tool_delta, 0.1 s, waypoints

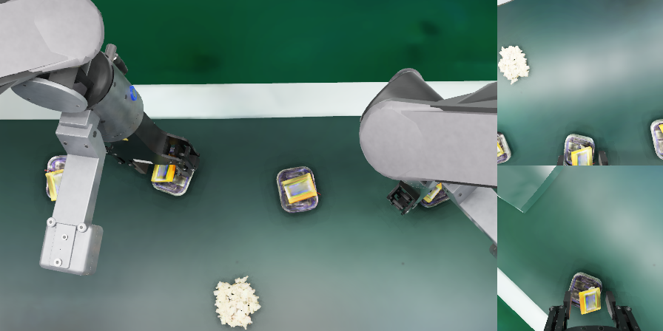R 205 827 180, 24 97 6, -73 22 -65, 43. L -80 824 199, 23 97 -10, -95 24 18, 44. Camera 857, 1 97 23, 100 -1 0

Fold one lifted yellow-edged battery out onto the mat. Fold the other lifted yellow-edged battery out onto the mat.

R501490500483496511501 L500494502483498506501
